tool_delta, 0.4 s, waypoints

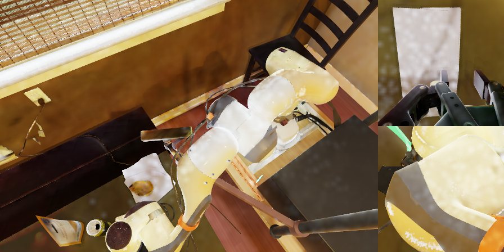R -208 1006 -22, -7 99 -11, -49 -13 -86, 36. Camera 1040, 0 89 45, 100 0 0

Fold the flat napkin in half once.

R503496421508501500501
